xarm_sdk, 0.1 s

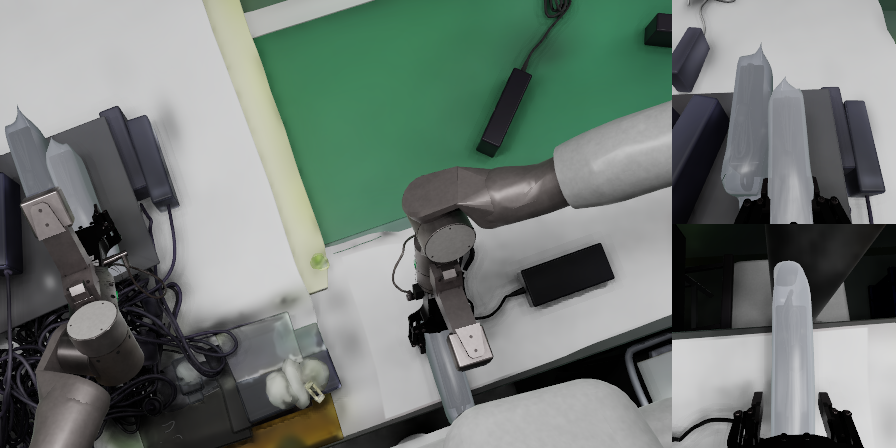R 194 -52 21, -50 5 -87, 9 100 0, 53. L 506 372 136, 79 4 -62, 5 -100 0, 32. Camera 141 131 1255, 21 -7 -97, -33 -94 0
right.set_servo_cartesian([193.6, -52.4, 21.3, 179.7, -30.0, 175.1])
right.set_gripper_position(647)
left.set_servo_cartesian([506.4, 371.7, 136.1, 179.8, -51.8, 3.3])
left.set_gripper_position(387)

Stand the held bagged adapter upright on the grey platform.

right.set_servo_cartesian([193.3, -52.3, 21.0, 179.7, -29.9, 175.0])
right.set_gripper_position(656)
left.set_servo_cartesian([506.5, 371.6, 133.3, 179.7, -51.8, 3.3])
left.set_gripper_position(0)
